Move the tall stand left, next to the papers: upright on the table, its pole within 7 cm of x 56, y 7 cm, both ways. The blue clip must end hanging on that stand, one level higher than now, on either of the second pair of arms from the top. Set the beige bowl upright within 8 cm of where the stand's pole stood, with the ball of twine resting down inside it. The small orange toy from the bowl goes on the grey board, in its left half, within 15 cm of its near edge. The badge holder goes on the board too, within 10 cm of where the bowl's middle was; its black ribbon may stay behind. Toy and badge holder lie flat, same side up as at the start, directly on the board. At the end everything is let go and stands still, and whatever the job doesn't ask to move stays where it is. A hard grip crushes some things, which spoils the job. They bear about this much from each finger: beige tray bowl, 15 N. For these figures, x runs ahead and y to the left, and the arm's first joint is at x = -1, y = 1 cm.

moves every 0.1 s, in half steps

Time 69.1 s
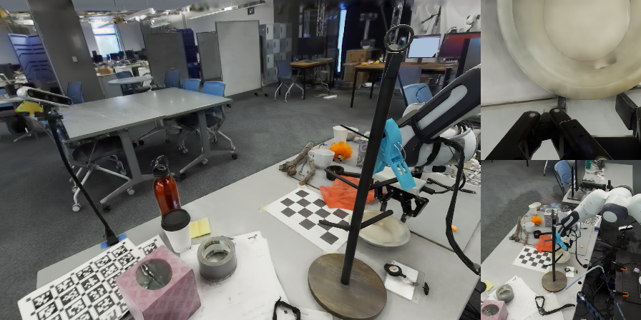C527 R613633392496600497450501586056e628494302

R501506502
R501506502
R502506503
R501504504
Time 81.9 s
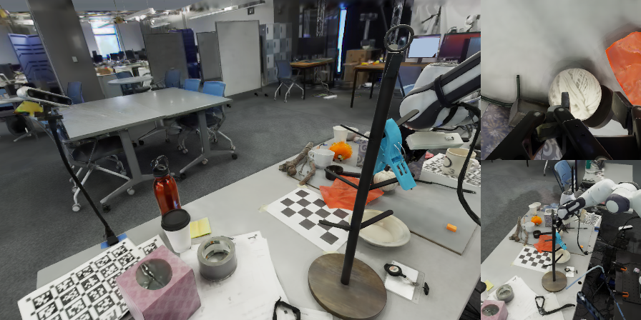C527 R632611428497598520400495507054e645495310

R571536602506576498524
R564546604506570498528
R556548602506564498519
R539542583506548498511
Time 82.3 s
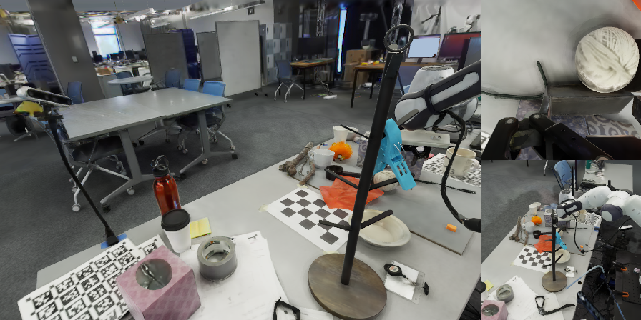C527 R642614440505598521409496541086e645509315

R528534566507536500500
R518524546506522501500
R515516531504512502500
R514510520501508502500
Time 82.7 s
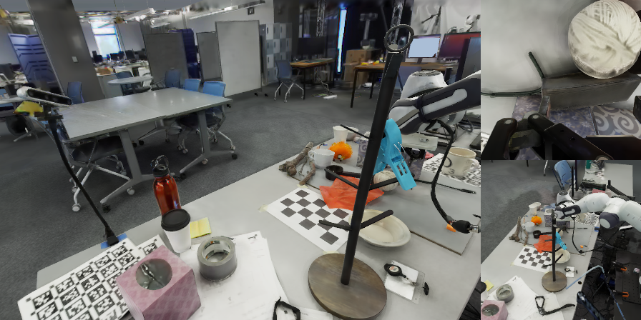C527 R643617446508597523413496550087e646520317

R515506514501506502500
R516506508
R517506507
R515508504
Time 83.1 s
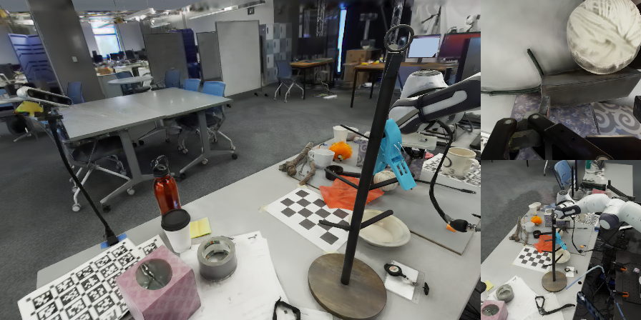C527 R644617447508597523414495551087e647522317

R511506502
R503504500
hold
R494498499
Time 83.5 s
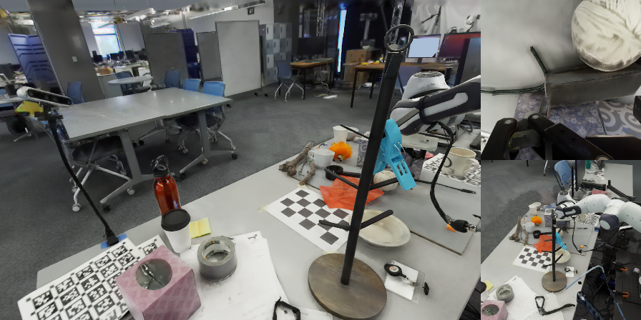C527 R646618448508597523415495552087e648523317

R494498499
R496498498
hold
hold
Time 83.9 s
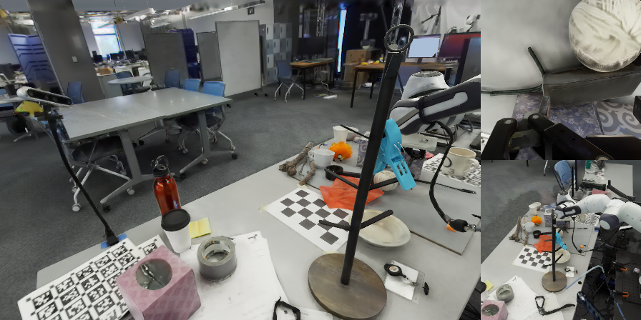C527 R645618448508597523415495552087e648523317

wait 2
R502508496
R502516496
R502522496
R502528496
R503530498
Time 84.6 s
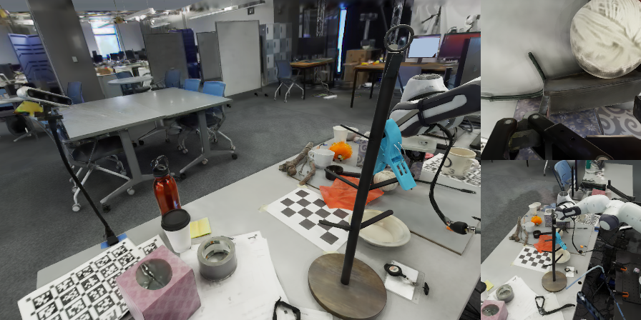C527 R645620447508597522415495552087e648524317

R504530502
R503530505
R503528508
R501528509
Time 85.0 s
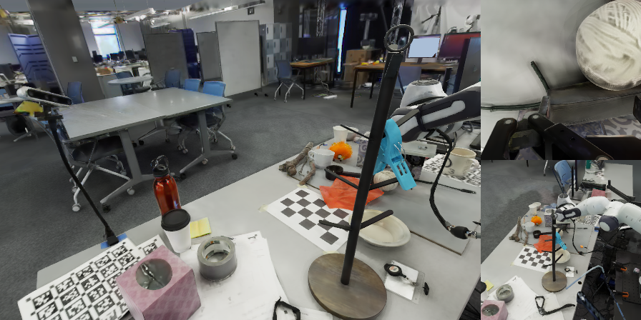C527 R645624445508598521415496552087e648526317

R499528508
R495520503507500500500
R493514500507500500500
R490508493506500498500
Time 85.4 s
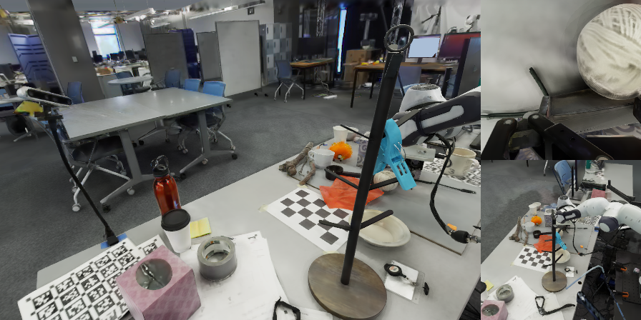C527 R644627445508597521415495552087e648527317

R487506485
R484504477
R485506472
R486506466
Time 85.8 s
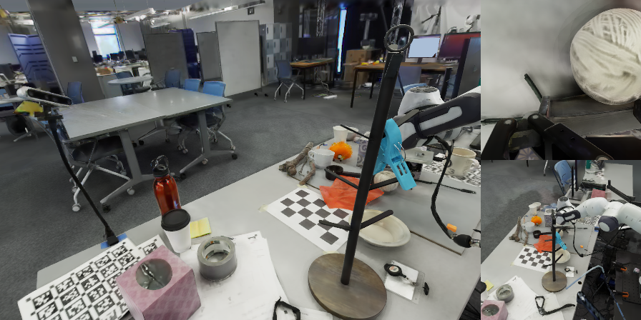C527 R642628444508597523415495552087e646525317

R487506465
R488504462
R489504464
R493500463
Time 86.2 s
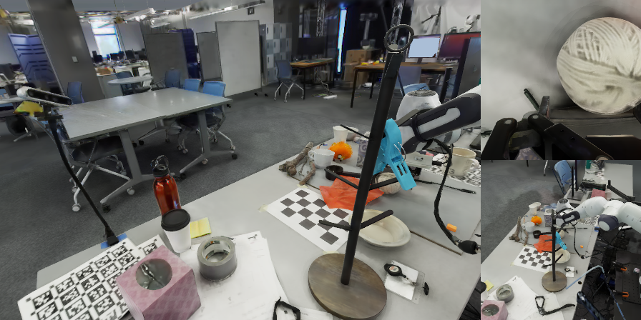C527 R640630440508597522415495552087e644522316

R498496462
R508494463
R515492462
R519490462
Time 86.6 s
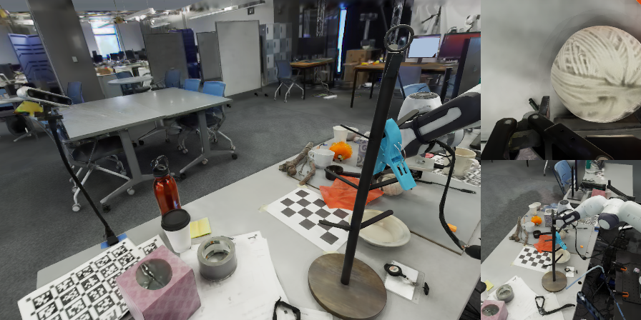C527 R640631437508597522415495552087e642518316

R520490463
R519490462
R518490463
R516490461
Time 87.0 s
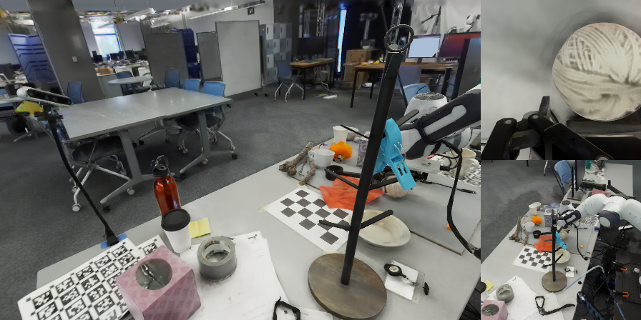C527 R642631434509597522416495554087e642514315

R516490461
R516490461503494500500
R519490462503494500500
R519490462502494499500
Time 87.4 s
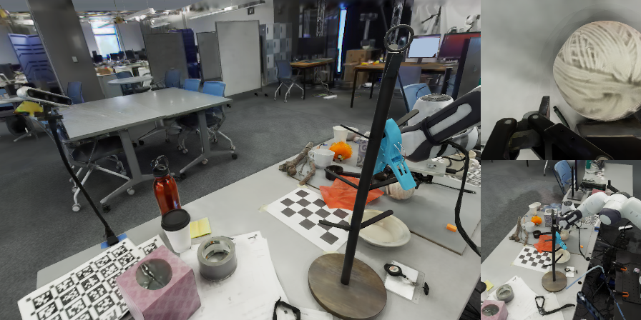C527 R645631431509597522416495554087e642511314

R519490462500494500500
R518488463500494500500
R516488464503494500500
R513488471503494500500
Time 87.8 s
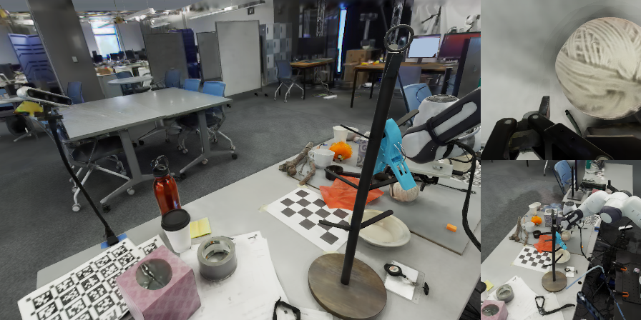C527 R647632428509597522416496554087e642508314

R510488476503494500500
R506488481503494500500
R504488485503494500500
R503488488503494500500
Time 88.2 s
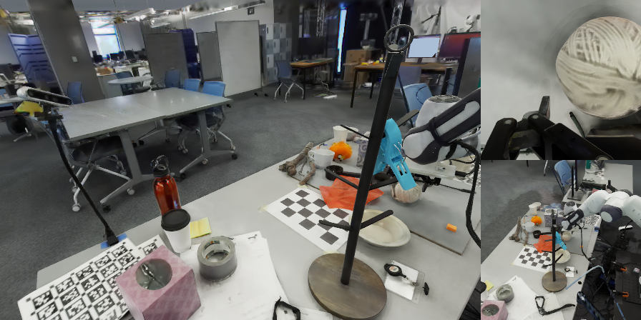C527 R647631427509597522416496553087e642506313

R503488488503494500500
R503490488
R503494488
R503500490
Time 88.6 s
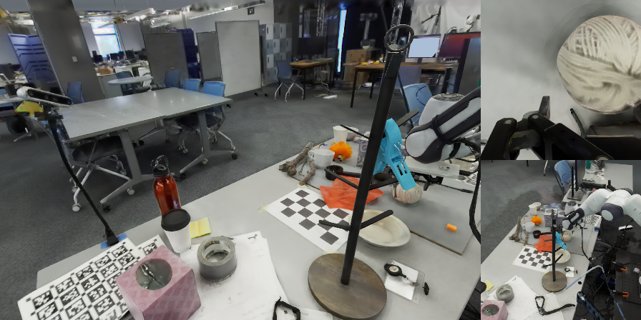C527 R648630426508597523414495551087e642504313

R501502494
R499504498
R498504501
R500504503
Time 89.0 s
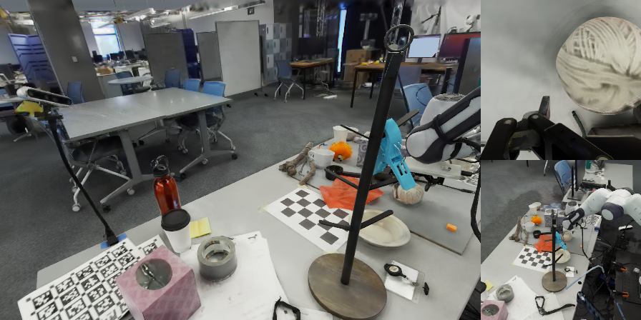C527 R647630425508597523414495551087e642503312

R501502504
R501502504
R501502504
R501502504
R501502504
R501502504
R501502504
R501502504
R501502504
R501502504
R501502504
R501502504
R503480508
R507456510500498500500
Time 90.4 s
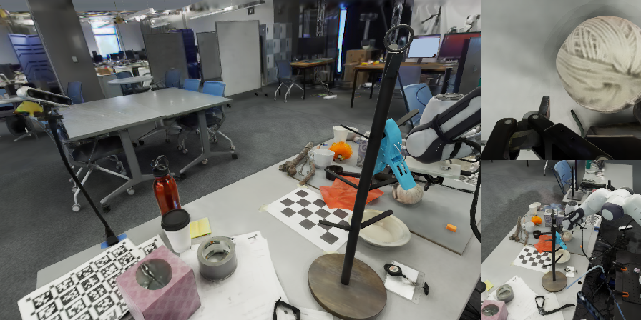C527 R647629426508597524414495551087e642503312

R504428502496490501500
R497408490490480500500
R483416463483462500500
R475432441477446499500
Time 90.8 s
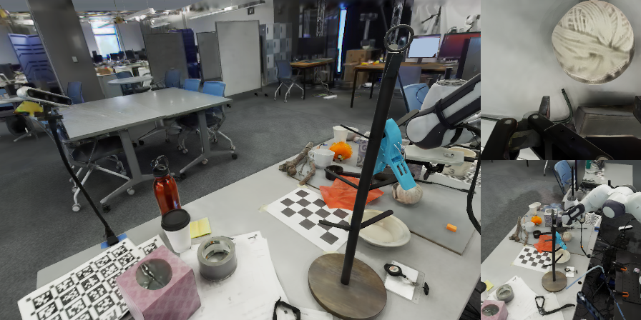C527 R647621428507597524411495545087e643499311

R473460428474440499500
R473478421473440500500
R481488432477452499500
R486488443483462500500
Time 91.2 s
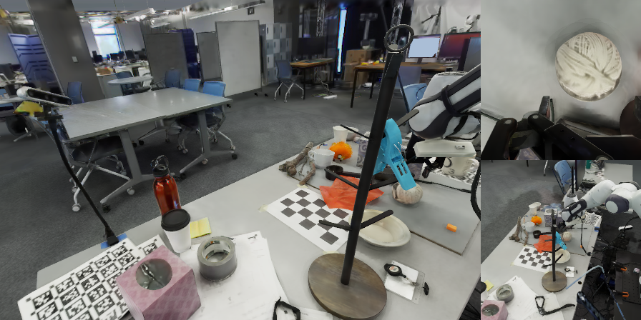C527 R641617421501599515402499517087e646494310

R496486456487476499500
R502486464490486500500
R505484469492492499500
R505484472492494499500
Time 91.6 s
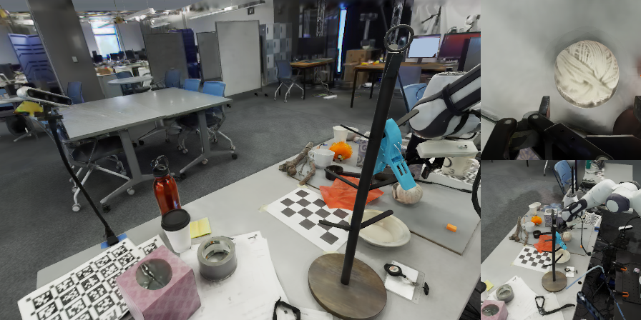C527 R641618420501599513401499511087e647493309

R505484472493494500500
R505484472494494499500
R504484478494496499500
R504488482
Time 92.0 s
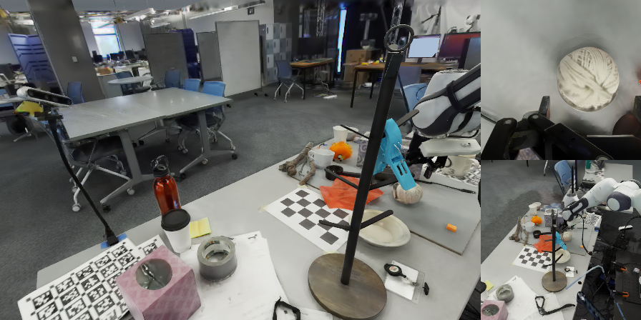C527 R641616417501599511400500509087e648491309

R502494489
R499500496
R500504500
R500506503
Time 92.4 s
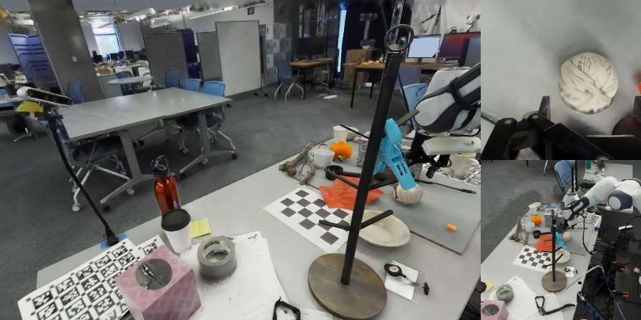C527 R641615416501600509400500509087e648490308

R501504504
R500504507
R500504507
R500504507
R500504507
R500504507
R500504507
R500504507
R500504507
R500502507
R500502507
R501502504
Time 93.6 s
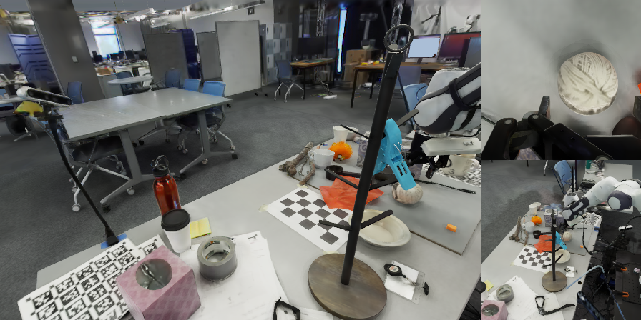C527 R641615416501600510400500509087e648490308

hold
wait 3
R498520501501498502500
R496542501
R497554502
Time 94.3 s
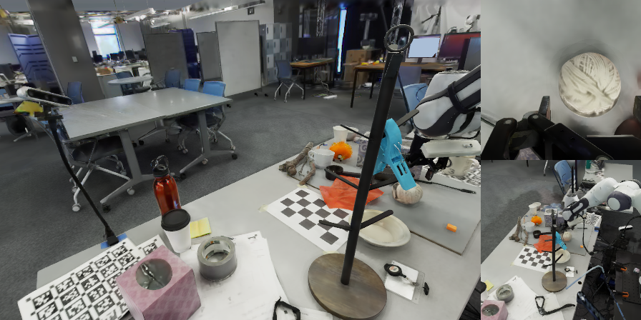C527 R641618416501600510400500509087e648492309

R493558505
R493552507
R491544509
R490540510
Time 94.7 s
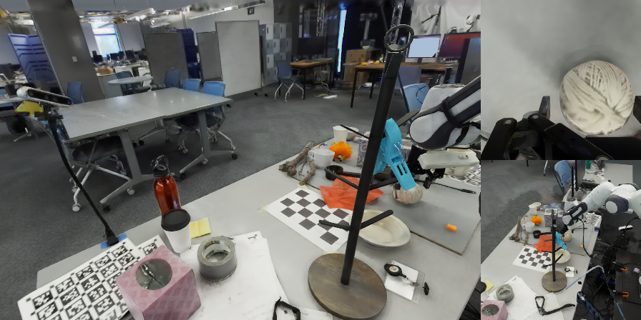C527 R642626416502600510400501508087e647497311

R490538510
R491536509
R493534507
R493524507
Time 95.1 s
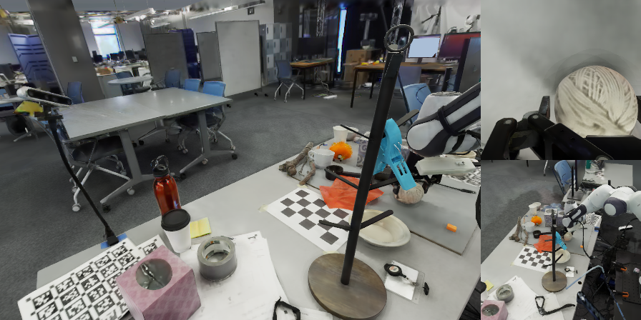C527 R642631417502600510400501508087e647500313

R492512506
R490504507
R489500505
R490500503
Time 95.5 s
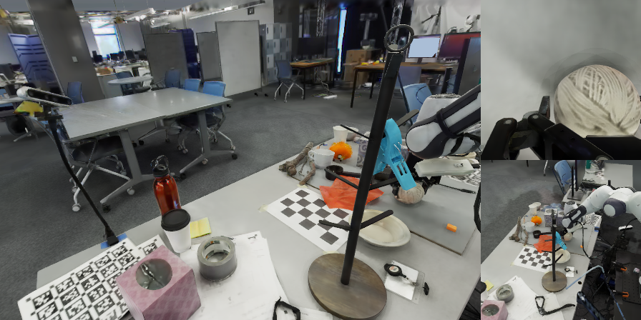C527 R642632417502599510400501508087e647502313

R490500500
R493500500
R496500501
R496500501
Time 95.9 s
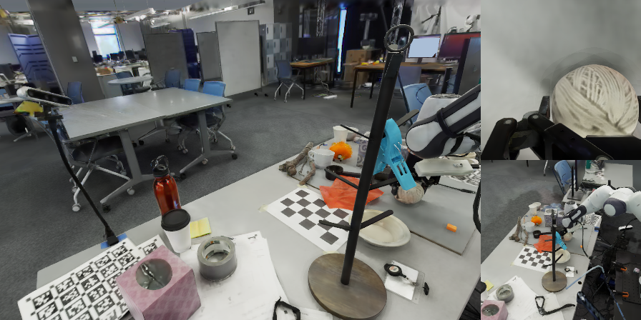C527 R641632418501599510400500508087e648502313

hold
hold
hold
hold
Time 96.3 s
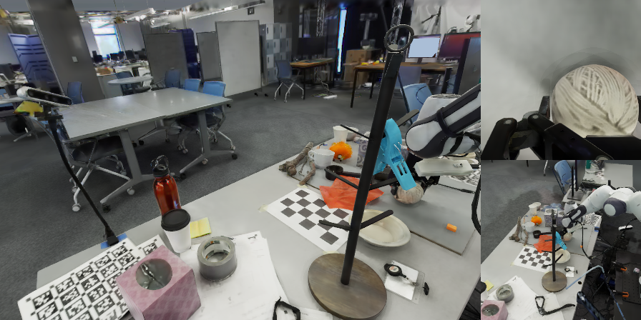C527 R641632418500599510400499508087e648502313

hold
hold
R500500500500498497460
R500500500500498497460
R502500499500498497460
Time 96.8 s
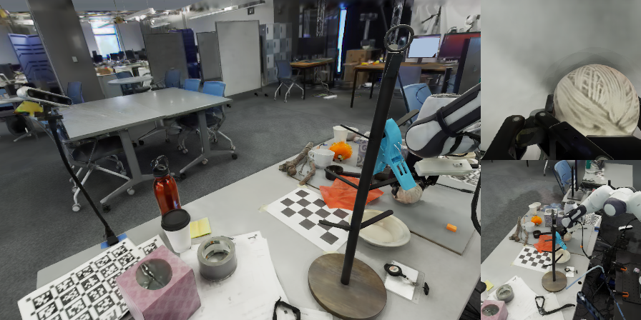C527 R640632418500599510400499507077e648502313

R502502496499500498460
R502502496499500498460
R502502496499500498460
R502502496
R502502496
R502502496
R502502496
R502502496
R502502496
R502502496
hold
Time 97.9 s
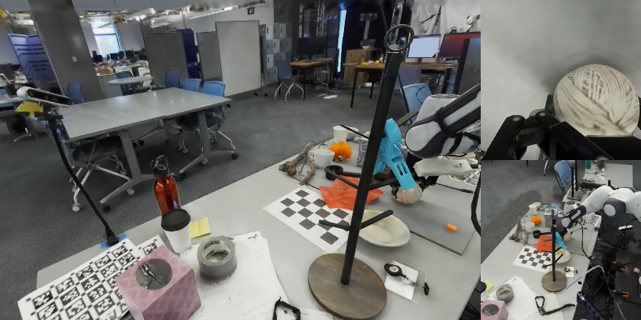C527 R640632418500599510400500507077e648501313

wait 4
R502476496
R504452495500498500490
R503422483500488500490
R499394471500478500490
R472396451500460503490
R446408431499446506490
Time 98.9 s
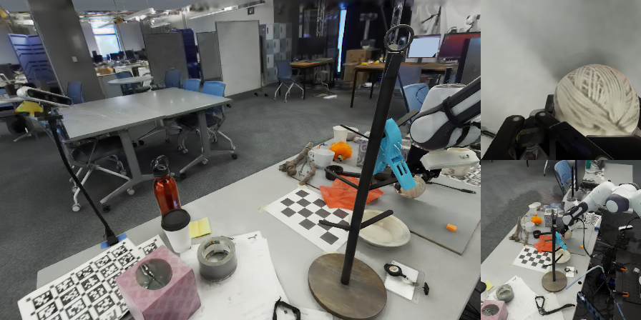C527 R640624416500599511400501496077e648495310

R417434415497434507490
R400456409499426508490
R397466411501422509490
R399470417504422509490
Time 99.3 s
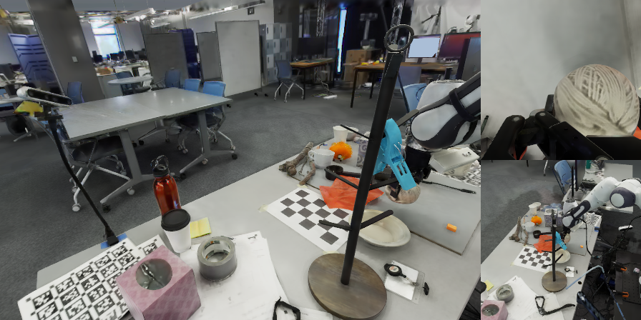C527 R624621403495600507408498461077e648486306

R403470422504422509490
R405468425506422508490
R407466431507424510490
R408466433507426510490
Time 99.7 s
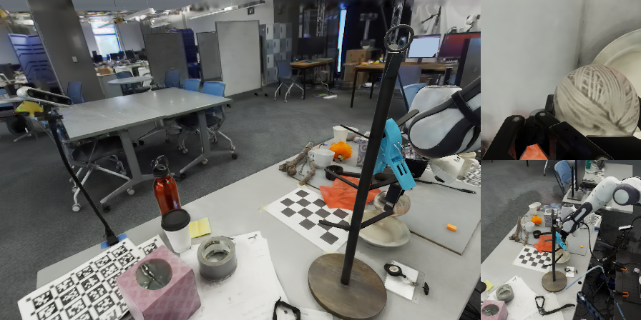C527 R609622390490599502430495429077e647483304

R418472441507436510490
R427480449506446508490
R447484467507462507490
R462486481507472507490
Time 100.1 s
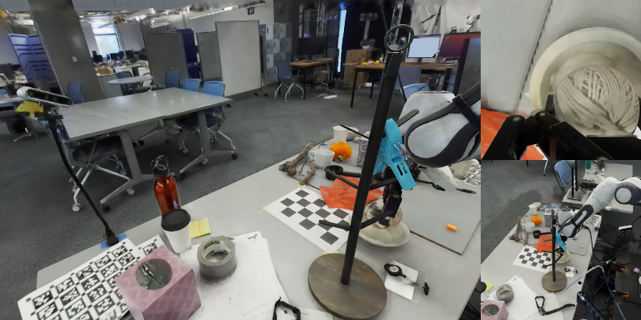C527 R598623381487599499450493414077e647481303

R480482497506484505490
R490478507506490505490
R495474513508494504490
R494474516508496504490
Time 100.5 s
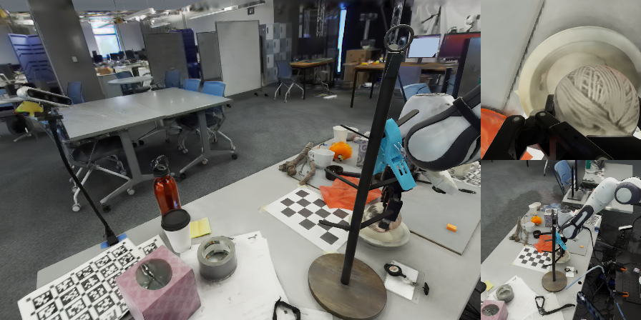C527 R597624379487599498454493412077e647481303

R494474516508496504490
R494474516506496505490
R495476511505498504490
R500480507
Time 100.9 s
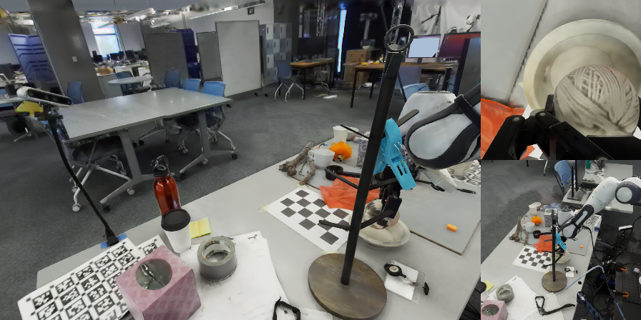C527 R596621381486599501455494411077e647481302

R501486502
R500494497
R499500496
R500504497
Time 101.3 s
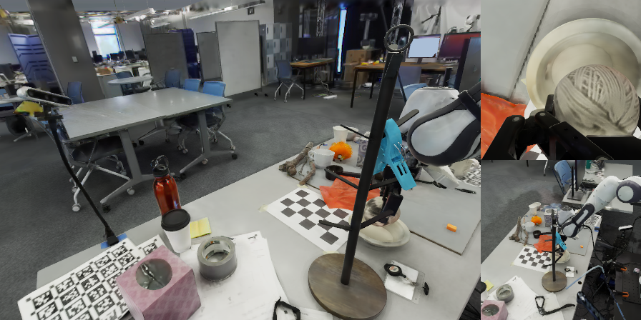C527 R596620381485599501455495411077e648480302

R500504500
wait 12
R498520501
R497538500
R495554496
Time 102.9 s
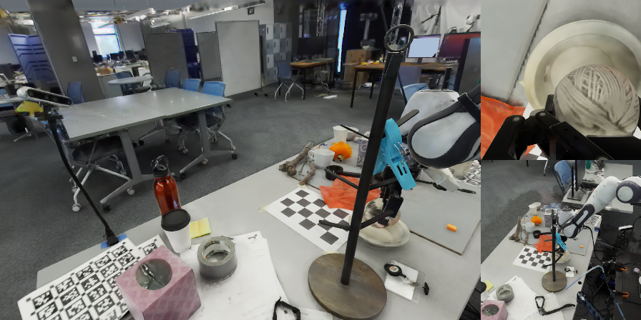C527 R596622380485599501455494411077e648481302

R493564497
R493560500
R492550503
R492540506
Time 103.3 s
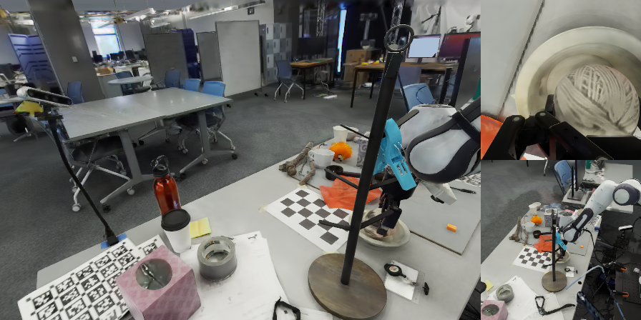C527 R596630379485599501455494411077e647485305

R492532506
R492522506
R493514505
R495508503
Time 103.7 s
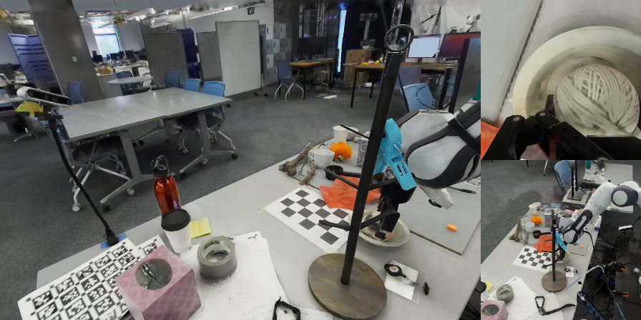C527 R596632379485599501455494411077e647487306

R495506503
R495506503
R495506503
R497506502
R497506502
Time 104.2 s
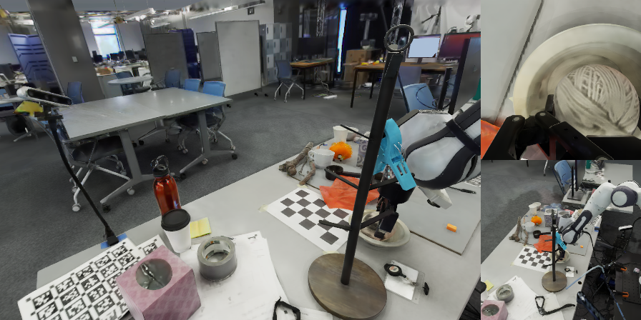C527 R595632380485599501456495411077e646487306

R498504501
hold
hold
hold
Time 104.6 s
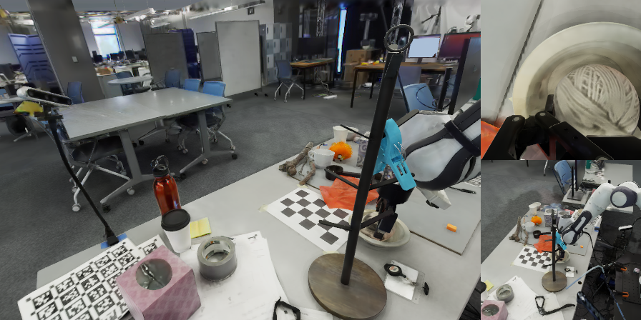C527 R595633380485599501455495411077e645488306

hold
R502500499500500500514
R502500499500500500510
R502500499500500500510
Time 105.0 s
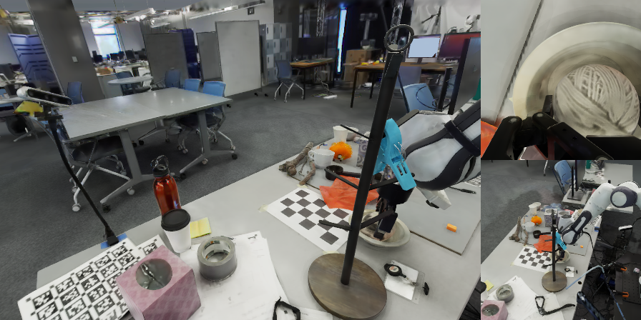C527 R595633380485599501455495411084e645488306

R502500499500500500506
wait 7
R503472498
R508444497
R517414483501502502500
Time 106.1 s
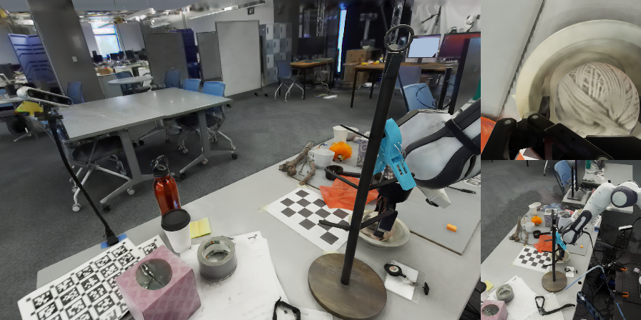C527 R595631381485599503455496411087e646486305

R527390466501506502500
R526398423501514502491
R522416386502522503491
R508448359503530505482
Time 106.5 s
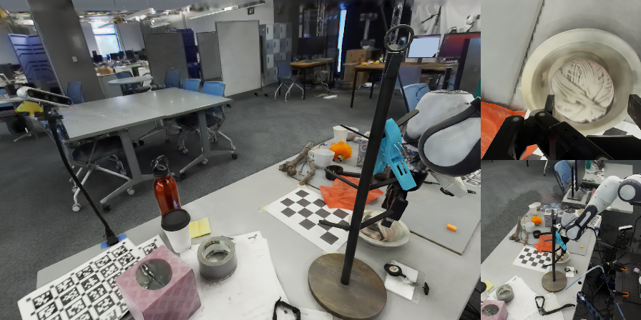C527 R597620376485599507449498414077e647476299

R497474345505534507490
R493490345506534505479
R492496355508534504488
R500492387507528503490
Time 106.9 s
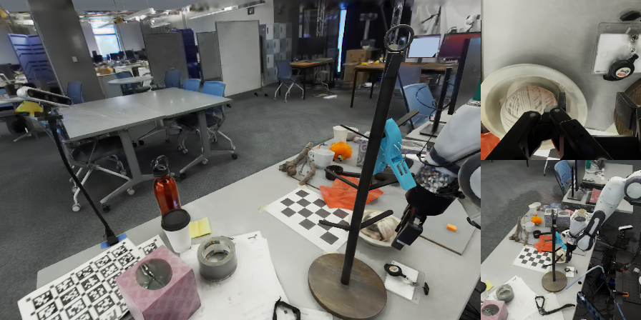C527 R594621356483598513436499423056e644469291

R505486418504520502500
R512480455503514500500
R516480478502508499500
R517480490502506499500
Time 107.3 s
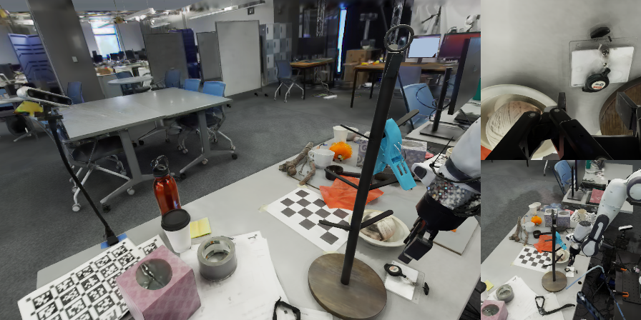C527 R594620348483597515432499427056e641467287

R513484493
R510486493
R509486491
R506488491
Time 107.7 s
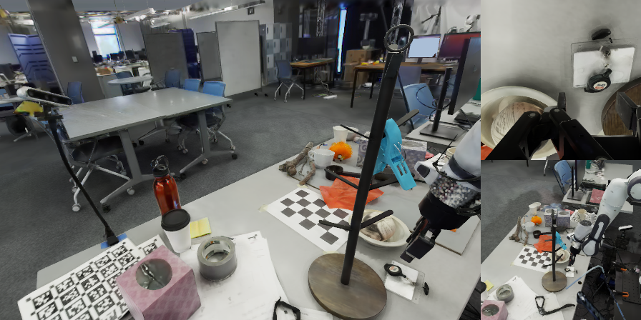C527 R595620348483597516430500428056e641466286

R504490492
R502494496
hold
hold
